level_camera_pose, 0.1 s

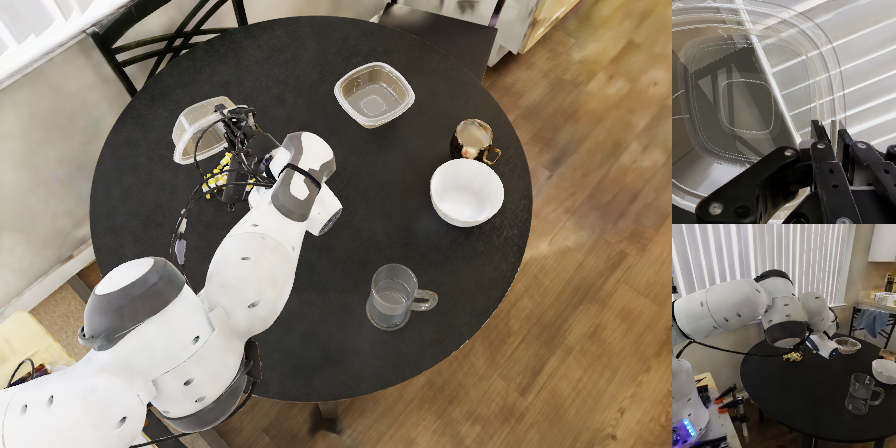R -245 870 706, -68 -4 73, 29 -93 22, 9. Camera 1076, 0 89 45, 100 0 0
R439717426432496573529407522009

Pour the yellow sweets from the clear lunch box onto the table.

R441717426433493574532407520009
